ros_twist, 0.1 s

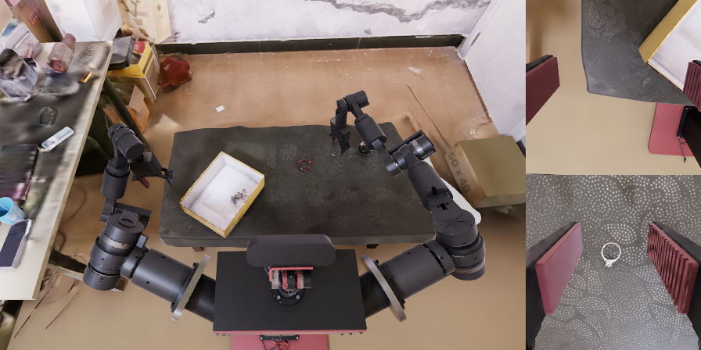R 669 -315 53, 11 -18 -98, -85 -52 0, 48. L 383 467 245, 2 -2 -100, 4 -100 2, 86. Camera -170 39 1327, 48 2 -88, -1 -100 -2

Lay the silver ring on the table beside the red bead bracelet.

right_twist: {linear: {x: 0.000, y: 0.000, z: 0.000}, angular: {x: 0.00, y: 0.00, z: 0.00}}
right_gripper: {position: 0.048}
left_twist: {linear: {x: 0.000, y: 0.000, z: 0.000}, angular: {x: 0.00, y: 0.00, z: 0.00}}
left_gripper: {position: 0.086}
